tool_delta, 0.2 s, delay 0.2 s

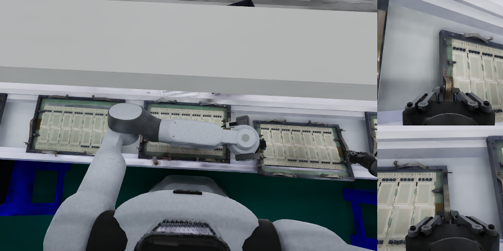R 632 970 139, 3 91 41, 100 -1 -5, 11. L 281 976 156, 42 91 8, 90 -42 8, 22. Camera 1022, 0 97 25, 100 0 0

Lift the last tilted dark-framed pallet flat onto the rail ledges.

R504499486500509500489 L499507486498508505478
